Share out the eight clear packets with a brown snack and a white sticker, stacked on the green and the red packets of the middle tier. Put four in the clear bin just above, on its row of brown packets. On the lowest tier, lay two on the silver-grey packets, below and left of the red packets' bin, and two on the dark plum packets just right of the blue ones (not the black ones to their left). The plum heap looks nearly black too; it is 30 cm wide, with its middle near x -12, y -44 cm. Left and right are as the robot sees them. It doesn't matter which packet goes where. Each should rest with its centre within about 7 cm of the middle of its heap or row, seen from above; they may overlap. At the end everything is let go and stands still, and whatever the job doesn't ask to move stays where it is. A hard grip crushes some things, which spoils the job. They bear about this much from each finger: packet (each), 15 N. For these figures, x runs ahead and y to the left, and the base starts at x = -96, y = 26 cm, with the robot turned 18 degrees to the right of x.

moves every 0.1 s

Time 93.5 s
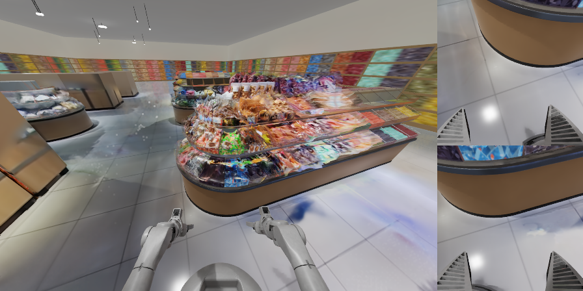C533 R562712350499587549600501502119e552606233 L443714346498588547600501502118e436606231 E500533

R499491503501500501500 L509490502502502500500 B500500502 E498501
R498482507503499501500 L518481505503503500500
R497472509504498502495 L527471506505505501495
R496466510505498503495 L533464507506506502495
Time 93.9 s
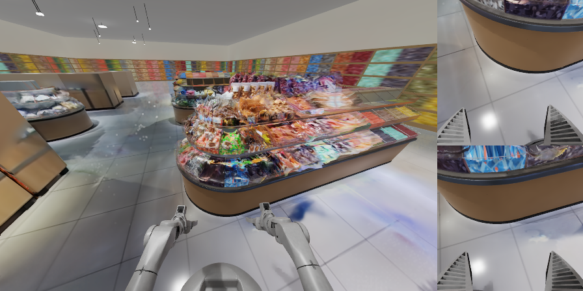C533 R560703354496584553600503504115e553606231 L452704349501585552600502496115e438606229 E500533

R496463512505499503493 L536462507506507501493
R497463512505499502500 L535461508506507501496
R497463512506498502494 L533461508507506502494
R497463512506498503500 L533461508507506501495
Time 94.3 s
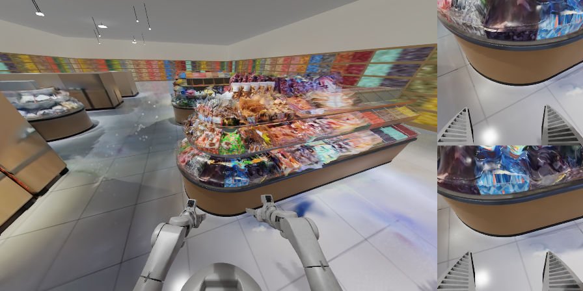C533 R559687360491579560600506507107e554606230 L468688353505580560599504487107e440606227 E500533

R497463512505498503494 L534462508506506501493
R497463512505498503500 L534461509506506502495
R497462513506499502494 L534460510507507502494
R497461514506499502500 L533459512507507501500
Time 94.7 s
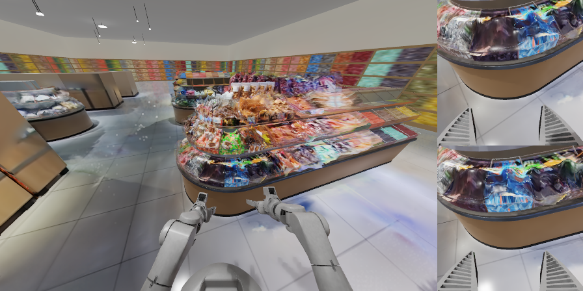C533 R557671365487574566599509510098e556606230 L483672357510574566597507477099e442606228 E500533

R496462514505498503494 L532460512507506501494
R497461515506498503500 L533459512507506502495
R497460515506498503494 L534459512507506502493
R496461514506498502500 L533458513507506501495
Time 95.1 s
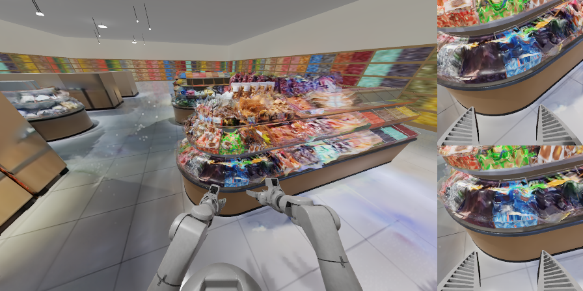C533 R555656371482568571598512513090e558607232 L498656361516568572594511469091e444607233 E500533

R496461515506498502494 L533458513508507501494
R496461515506498503500 L533458513508507501500
R497460515506499503495 L533459512507506502494
R497460515506499503500 L533458513507506502495e514500524
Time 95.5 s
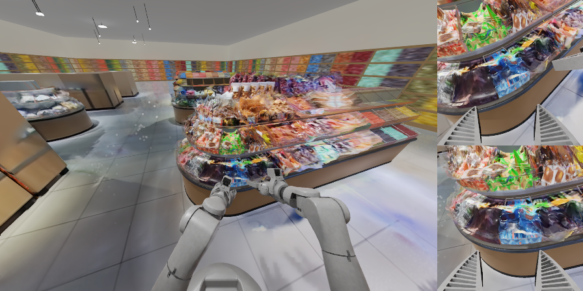C533 R553640377478561576597515517083e559607236 L513640365522561576591516461083e446608242 E500533

R497467513505498502500 L528463512506505501495
R497473510504499502500 L524470509505504500500
R499485505 L512483505503502500500
R499494502e504500503 L503494503
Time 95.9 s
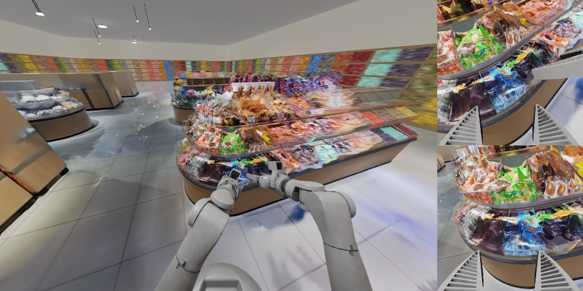C533 R552632380475557579597516519082e559608240 L521631368525557578589519458080e450607248 E500533

hold
R503500500
R502500500
R502500500
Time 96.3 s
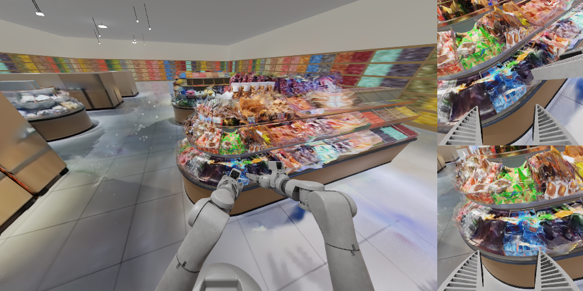C533 R552631380475557579597516519082e560608240 L521630368525557578589519458080e450607248 E500533

hold
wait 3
B505500500
B510500500
B515500501
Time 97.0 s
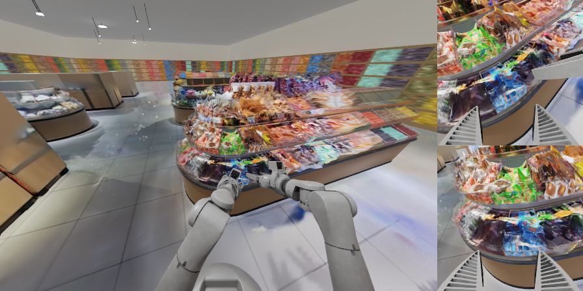C533 R552631381475557579597516519082e560608241 L521630368525557578589519458080e450607248 E500533

B519500501
B521499501
B521499501
B521499501
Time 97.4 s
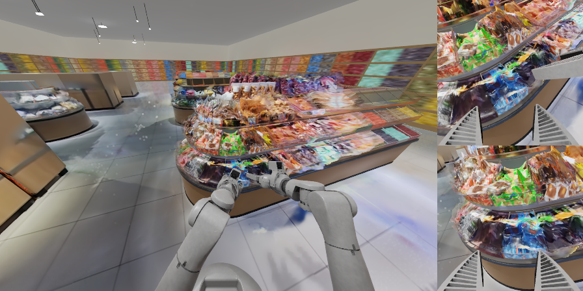C533 R552629376475557579597516519082e560605236 L521628364525557578589519458080e450605243 E500533

B521499501
B521499501
B521499501
B521499501
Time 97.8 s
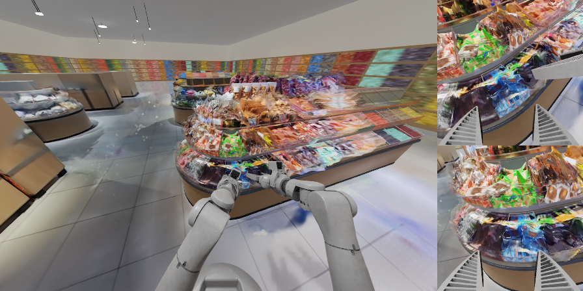C533 R555631382475557579597516519082e564607242 L524630369525557578589519458080e453607249 E500533

B521499501
B521499501
B521498501
B521498501
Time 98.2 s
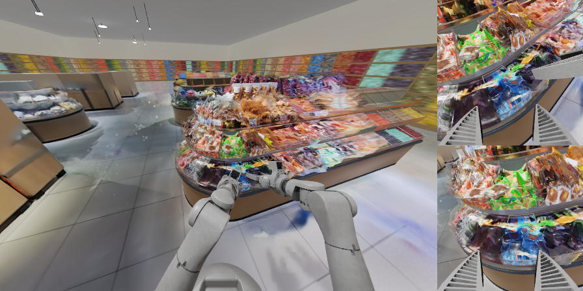C533 R553632380475557578597516520082e562609240 L522631367524557579589519459080e452608246 E500533

B522498501
B522498501
B522498501
B521498501
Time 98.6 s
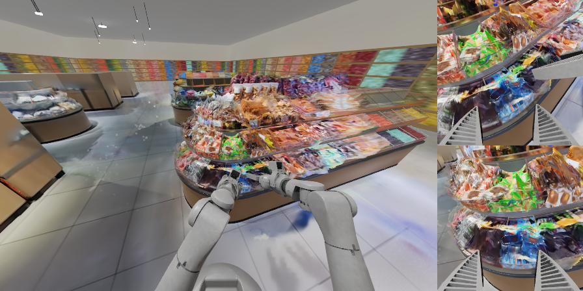C533 R556634380476557579597516519082e563610240 L524633368525557578589519458080e453610248 E500533

B521498501
B521498501
B521499501
B521499501
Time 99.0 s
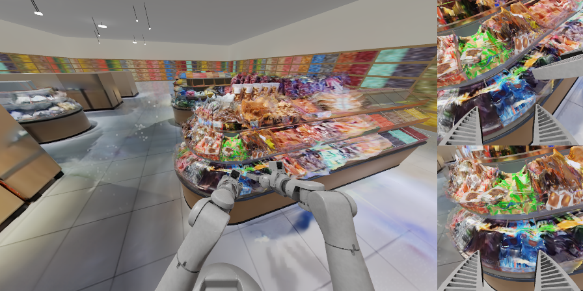C533 R552634378477557579597516517082e558610237 L520633366526557578588519456080e448610247 E500533

B521499501
B521498501
B521498501
B521498500
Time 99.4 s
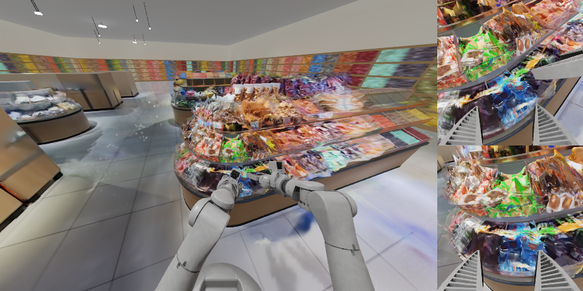C534 R553636377476557579597516518082e561613236 L521635364525557578589519458080e450612244 E500533

B522498501
B522498501
B522498501
B521498501
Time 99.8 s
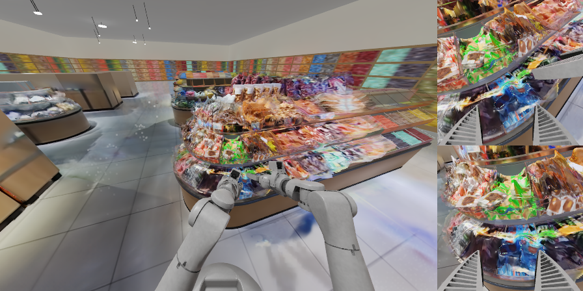C532 R554633381475557579597516519082e563609241 L523632369525557578589519458080e452609248 E500533

B521498501
B521499501
B521499501
B521499501
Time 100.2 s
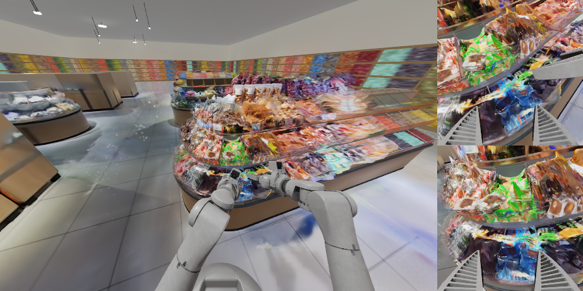C533 R555634377475557579597516519082e564611236 L524633364525557578589519458080e453610244 E500533

B521498501
B521498501
B521498501
B522498501
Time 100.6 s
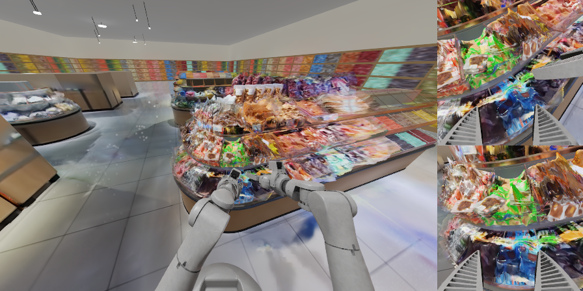C534 R552637378476557579597516518082e559613238 L520636366526557578588519457080e449613246 E500533

B522498501
B522498501
B521498501
B521499501
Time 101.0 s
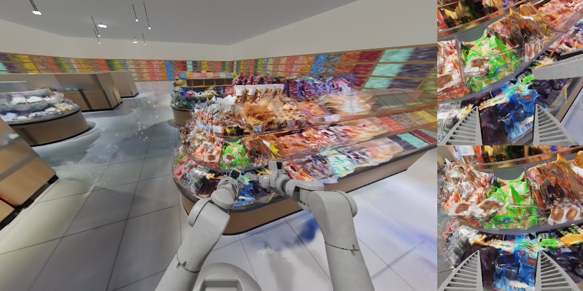C532 R554631379477557579597516517082e560607239 L522630368526557578588519456080e450607248 E500533

B521499501
B521499501
B521498501
B521498501
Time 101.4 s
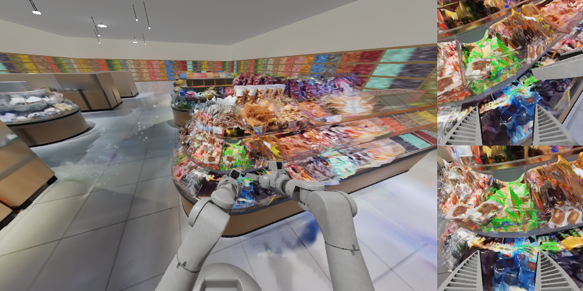C533 R555634377476557579597516518082e562611237 L523633365526557578588519457080e451610245 E500533

B521498501
B521498501
B522498501
B522499501
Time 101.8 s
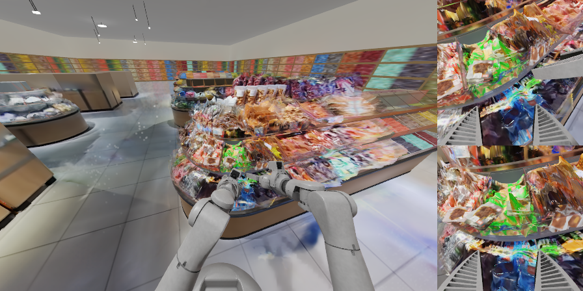C533 R555632381476557579597516518082e562608241 L523631369526557578588519457080e452608249 E500533

B522499501
B521499501
B521498501
B521498501
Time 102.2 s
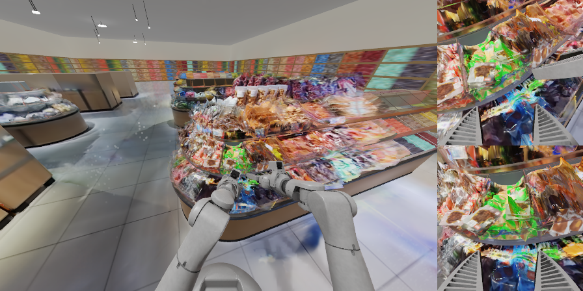C533 R554634380475557579597516519082e562611240 L522633368525557578589519458080e452610247 E500533

B521498501
B521498501
B521498501
B521498501
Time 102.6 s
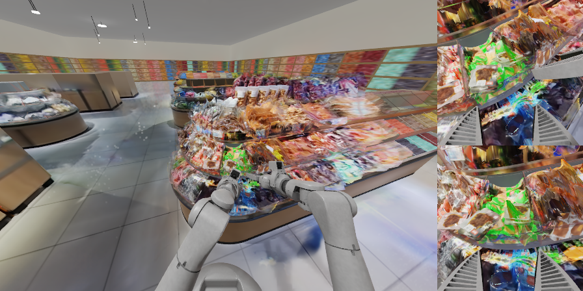C533 R554636380476557579597516518082e561612240 L522635368525557578589519458080e451612247 E500533

B521499501
B521499501
B522499501
B522498501
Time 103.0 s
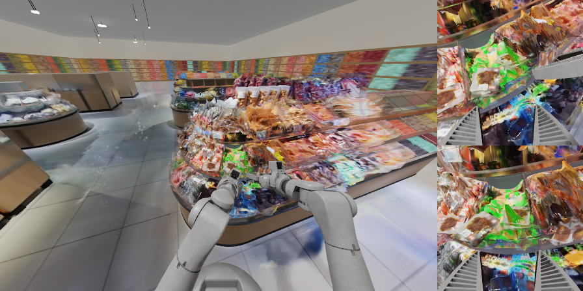C533 R555633377476557579597516518082e562610237 L523632365525557578589519458080e452609245 E500533

B522498501
B521498501
B521498501
B521498501
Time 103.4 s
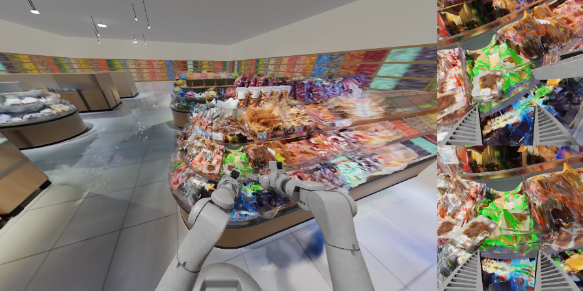C533 R552636378474557578597516520082e562612238 L520635365524557579589519459080e451612244 E500533

B521499501
B521499501
B521499501
B521498501
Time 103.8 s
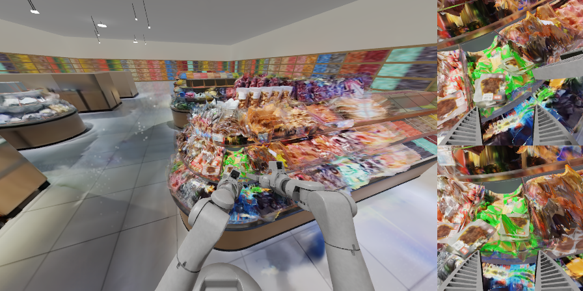C532 R551632384475557579597516519082e559608243 L519631371525557578589519458080e449608251 E500533

B521498501
B521498501
B522498501
B522499501
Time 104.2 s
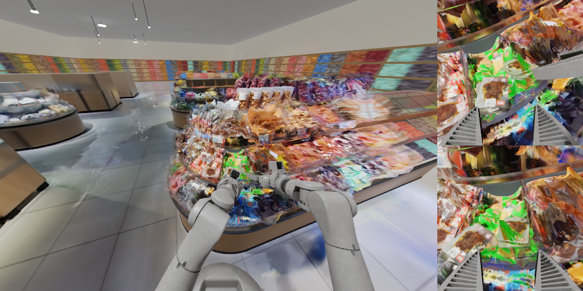C533 R553634378476557579597516518082e561610238 L522633366525557578589519458080e451610246 E500533

B522499501
B521499501
B521498501
B521498501
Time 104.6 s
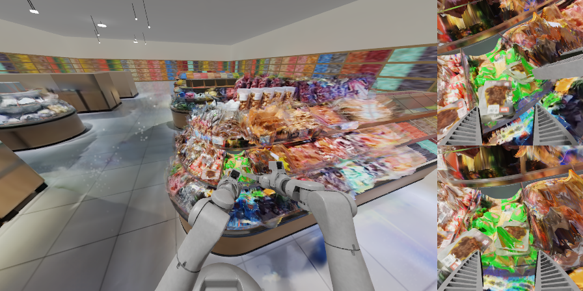C533 R555632382475557578597516520082e564609242 L523631369524557579589519459080e454608248 E500533

B521498501
B521498501
B521498501
B521499501
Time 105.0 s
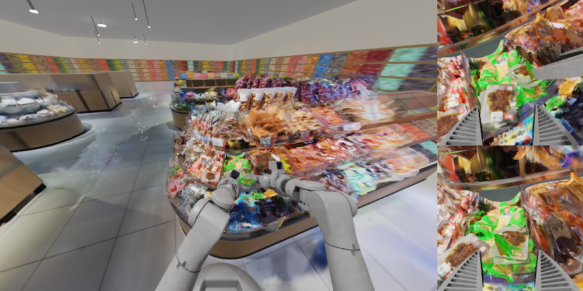C533 R553633379476557579597516518082e561609238 L521632366525557578589519458080e450609246 E500533

B521499501
B521499501
B522499500
B517499501
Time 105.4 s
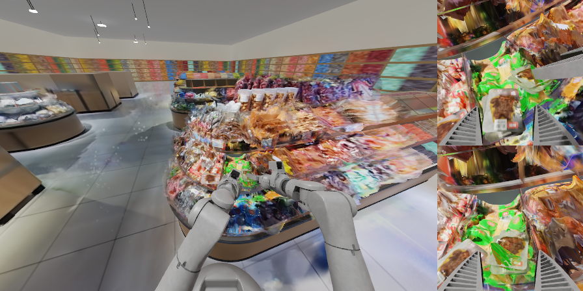C534 R555635379475557579597516519082e563612239 L523634367525557578589519458080e453611246 E500533

B512499501
B507499500
hold
hold
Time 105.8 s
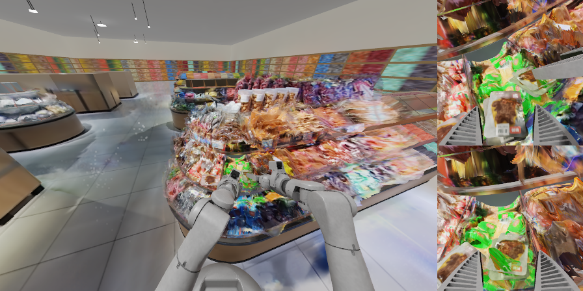C533 R553634378476557579597516519082e560610238 L521633366525557578589519458080e450610245 E500533

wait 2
R499503505500502499500 L501502503
R498506510500504499500 L501505507
R494506513500504500500 L501506510
R495505514501504500500 L503507510500501499500
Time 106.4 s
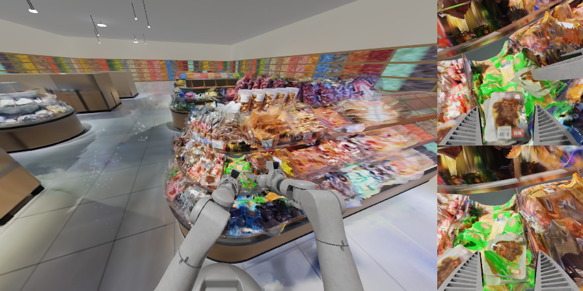C533 R553637381480558579598515513082e556610239 L521635368525557578589519458080e451609247 E500533

R495505514501505499500 L504506509
R495505513500505499500 L503507509
R494505514501504500500 L503507509
R496503512501504500500 L503505508500501500500
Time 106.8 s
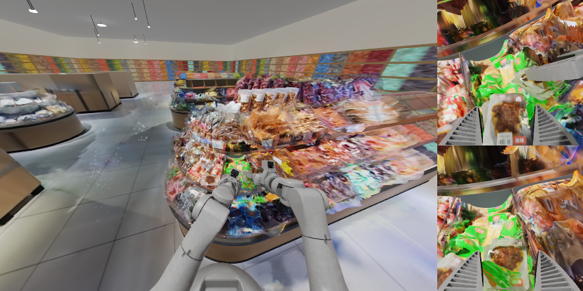C533 R552640386487558581599514506082e551609241 L522637372526557578588519457080e451609248 E500533

R496505511500504500500 L503506507
R495506512501503499500 L502508508e504500499
R494507512501503499500 L502509508500501499500e504500499
R495507510501503500500 L502509507
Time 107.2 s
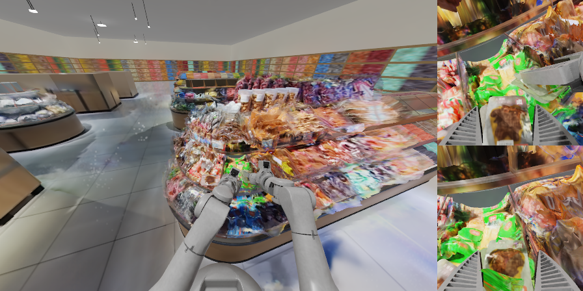C533 R551643390492558581599513501082e547608242 L523640376527556578588519456080e451609249 E500533

R495506508 L500510505
R496507505 L501510504
R498504503e505501501 L501506502
R498504502e506502500 L500506502
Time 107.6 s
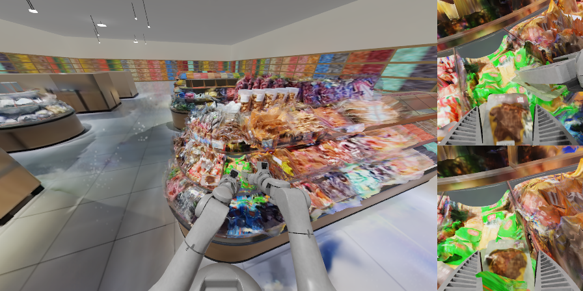C533 R550646392492557582599513500082e546608243 L523643377527556578588519456080e451609249 E500533

R497505503 L500507502
R496504502 L500506501
R497500501 L500504500
R497499501 L500502500
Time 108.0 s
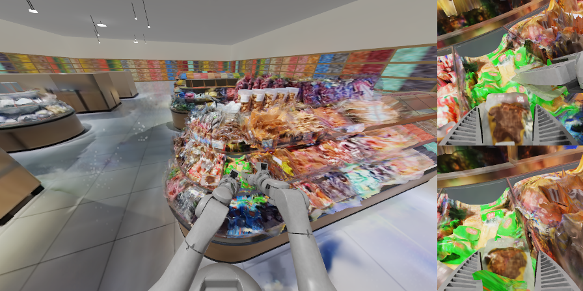C533 R550647392492557582599513500082e547608243 L523645378527556578588519456080e451609249 E500533

R497499501
R497498501
R497498501
R498499500
R499499500500500500482 L500501500500500500483
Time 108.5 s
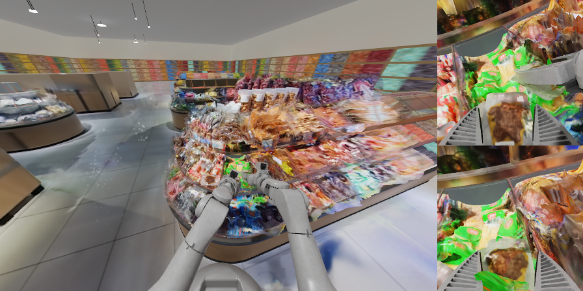C533 R550647393492557582599513501077e547608243 L523645378527556578588519456075e451609249 E500533

R499499500500500500482 L500501500500501500483
R499500500500500500494 L499500500500500500494
Le505500498
hold
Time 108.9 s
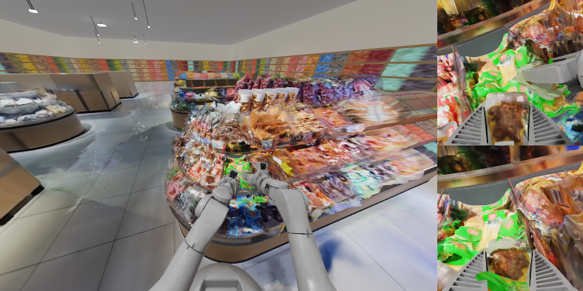C533 R549647393492557582599513501066e547608243 L523645378527556578588519456064e451609249 E500533

L501501499
R501493500 L502493499
R502485501 L503485498
R503481502 L504479499
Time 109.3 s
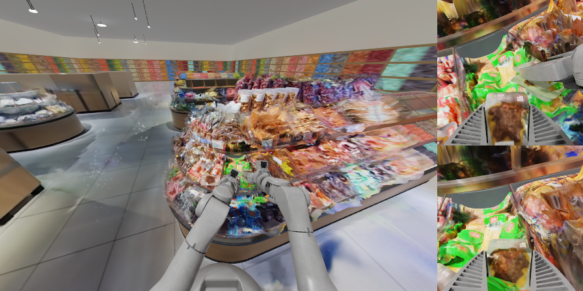C533 R549643393492557582599513501066e547608244 L523642377527557578588519456064e452609249 E500533

R504481502 L504478500
R504488501 L503486500
R503496500 L501493501
R503500500 L500497500
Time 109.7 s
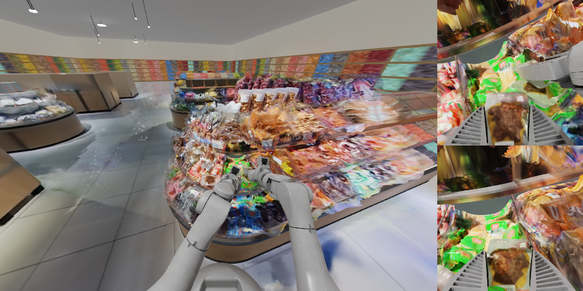C533 R549640393492557582599513501066e547608246 L524638377527557578588518456064e453609251 E500533

R503500500 L500497500
R503500500 L500498500
R503501499
hold
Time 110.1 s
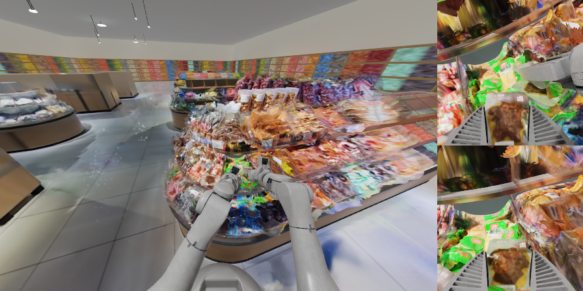C533 R550640393492557582599513501066e547608246 L524638377527556578588519456064e453609251 E500533

hold
hold
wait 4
R500498495500501499500 L495500497
R500496490501501498500 L490500494499500499500
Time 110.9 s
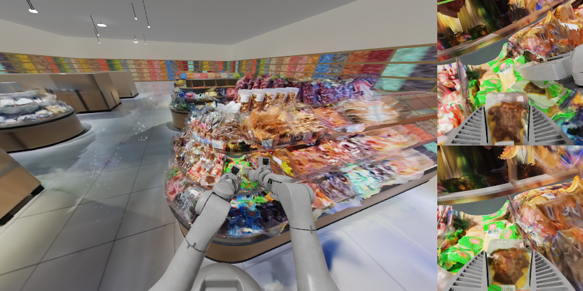C533 R551639392493557582599512500066e546608244 L523637376528556578588518456064e453609250 E500533

R498497487501501497500 L486501493
R500497487501501497500 L486501492500499499500
R499496488502501497500 L486502492500499498500e495502484
R499495488502501497500 L487501492
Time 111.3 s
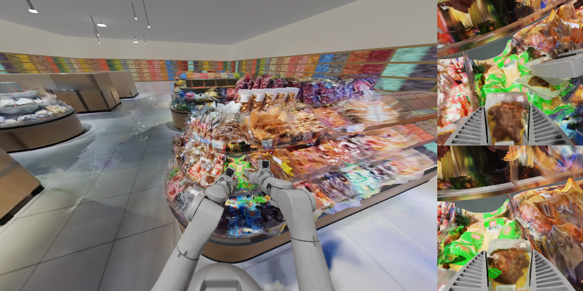C533 R551638387497555583600508498066e546608238 L518637373528556578589516457064e450610245 E500533

R500496488501501497500 L486500492499499499500
R500496490 L487500494499498499500
R500497489501500498500e506501486 L487502494
R501498488501501497500e507500483 L486502493500499498500
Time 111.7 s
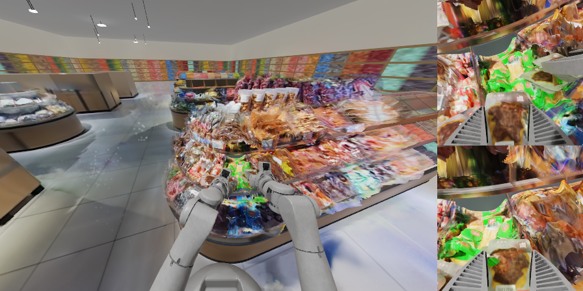C533 R552636382500555584600505497066e547608233 L513637370527556578590514458064e448610241 E500533

R501497488502501497500 L486501492
R500496488502500497500 L488501491500499498500
R501497487501500497500 L488500492e498499484
R502497487501501497500 L488500492499500498500
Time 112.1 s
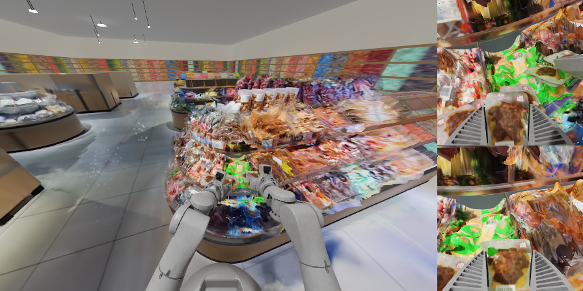C533 R552635377503553585600501496066e548607226 L508637367528556578590512459064e445610234 E500533

R501497488501501497500 L487500493
R501497490501501498500 L488500494500499499500
R503498490501501498500 L489501493
R505499490501501497500 L488501494500499498500
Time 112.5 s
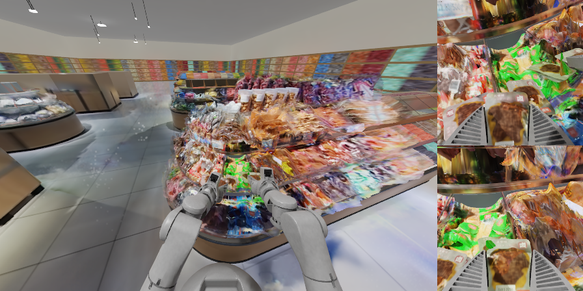C533 R554634373506552585600498494066e549606221 L503637364528555578591511460064e443609230 E500533

R507500490501501497500 L487501494e498498485
R507500490501501497500 L488501493500499498500
R507500489 L487501494
R505500491501500498500 L488501495499499498500
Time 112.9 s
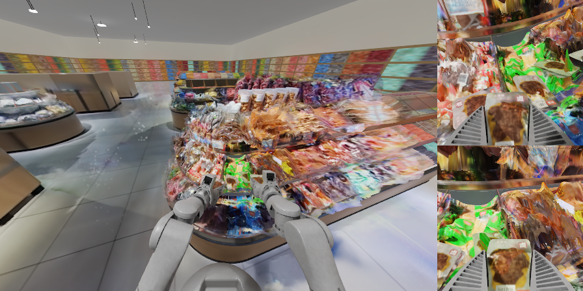C533 R557635369508551586600495493066e550605216 L498637362528555579592508462064e442608224 E500533

R507501492500501497500 L488501496
R510502493 L487502496
R509503493500500498500 L487502496500500498500
R511503493 L487502496
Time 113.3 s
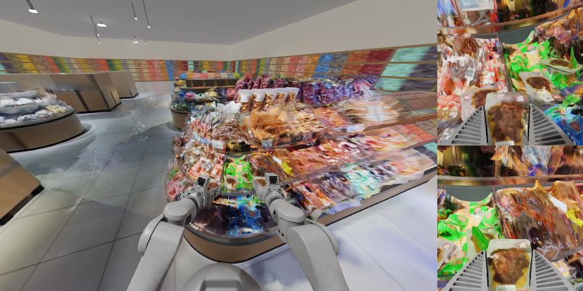C533 R561636366511551585599492492066e552604212 L492638360529555578592506462064e440607220 E500533

R510502493500501498500 L487502496500499499500
R509502493 L487502496500499499500
R510502493500501498500 L487501497500500498500
R510502494 L489501497
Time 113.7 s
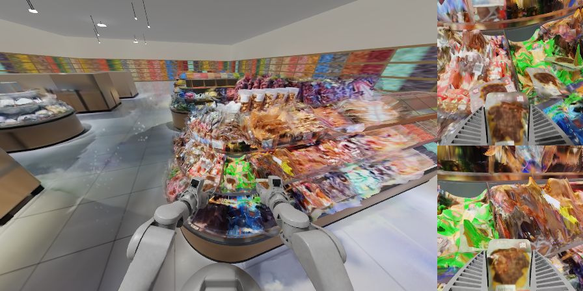C533 R565637363513551585599490491066e554603209 L486639359529555579593505463064e438606216 E500533

R510502495500501498500 L489502498500500499500
R510503495501501497500 L488502499500499498500
R511504495 L487503499
R512506494500501498500 L487503499
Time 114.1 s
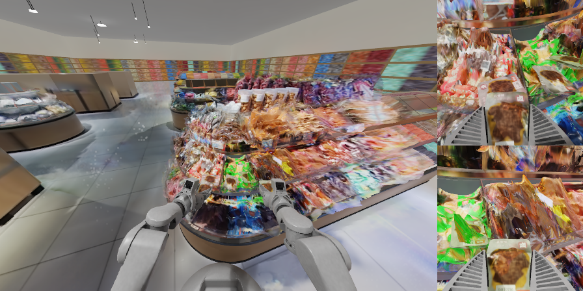C533 R569639361515550585599488490066e555602206 L481640359529554579593503464064e436605213 E500533

R511506495 L487504499499500499500
R510506495500500498500 L487504499499500498500
R509506495500500498500 L487504499
R508505495500501498500 L489504499
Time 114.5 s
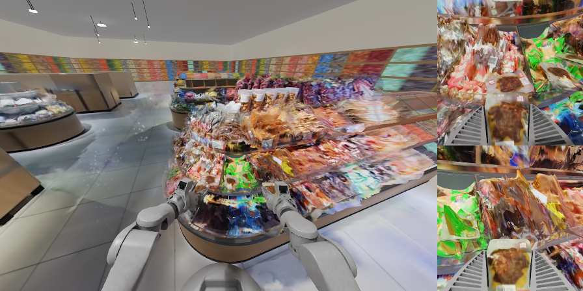C533 R573641359517550585598486489066e557601203 L475641358529554579593501464064e434604212 E500533

R508506497 L488504499500499499500
R509508498 L487504499
R509509498500500498500 L487504499
R507509498 L487504500500500498500
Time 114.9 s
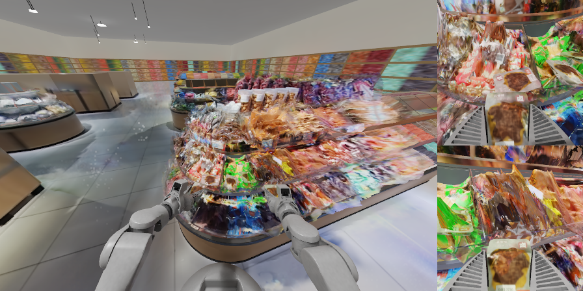C533 R576644358518550584598484488066e558601202 L470642358529554579594500465064e433603210 E500533

R509509499 L486504500
R509509499500501499500 L486504499500499499500
R508509498 L487504499500499499500
R507508498500501499500 L489504499
